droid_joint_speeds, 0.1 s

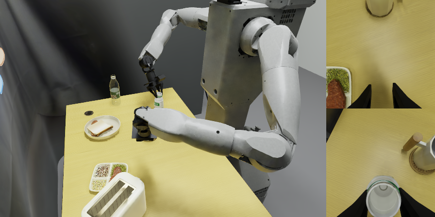R joints -59 -79 90 122 -20 -8 57, 340 -214 191, -20 53 -82, 94 35 0, 38. L joints 39 47 -49 -100 -5 19 84, 519 137 199, -16 -44 -89, -94 34 0, 26. Camera 691 841 854, -28 -78 -56, -94 34 0

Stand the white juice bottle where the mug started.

[-0.07, -0.05, -0.07, 0.07, -0.07, -0.06, 0.10, 0.62, 0.18, 0.07, -0.23, 0.02, 0.20, 0.01, -0.13, 0.70]
